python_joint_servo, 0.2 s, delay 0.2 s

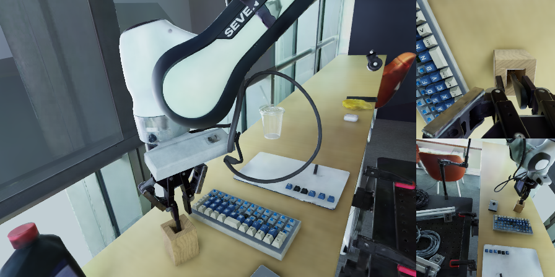R joints 19 48 4 -84 -5 131 49, 654 275 115, -2 -1 -100, 39 92 -2, 28. Camera 352 557 450, 56 -72 -41, -81 -57 -9
arm.servo_j([0.340, 0.844, 0.076, -1.468, -0.084, 2.290, 0.848])
arm.gripper.move(0.028)

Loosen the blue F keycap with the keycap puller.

arm.servo_j([0.346, 0.874, 0.069, -1.440, -0.082, 2.318, 0.865])
